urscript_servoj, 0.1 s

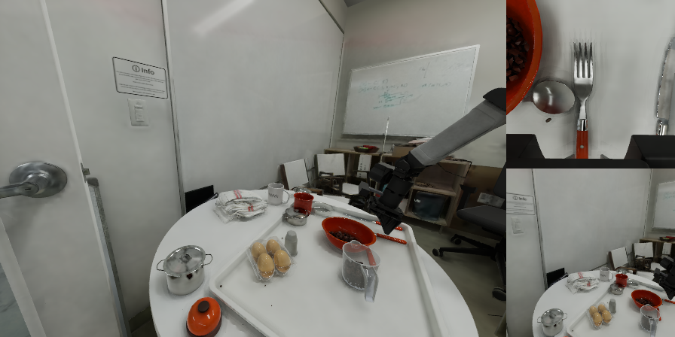R joints -28 136 86 -27 -9 -37, 381 -202 40, 27 4 -96, 17 -99 1, 29. Camera 411 535 400, 62 -74 -25, -76 -64 2
servoj([-0.4900, 2.3674, 1.4947, -0.4768, -0.1624, -0.6424])
rq_move(155)

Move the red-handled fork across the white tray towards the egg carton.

servoj([-0.4836, 2.3948, 1.4944, -0.4583, -0.1600, -0.6300])
rq_move(157)
